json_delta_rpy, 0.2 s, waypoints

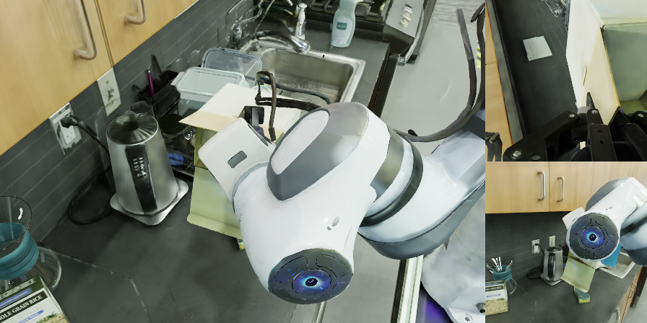R 420 71 399, 49 -82 -31, 0 35 -94, 3. Camera 241 528 801, 26 -67 -69, -93 -36 0

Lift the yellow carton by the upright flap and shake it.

{"arm": {"position": {"x": 9.8, "y": -173.6, "z": 20.0}, "rotation": {"roll": -13.5, "pitch": 0.0, "yaw": -2.0}, "grip": 0.00}}
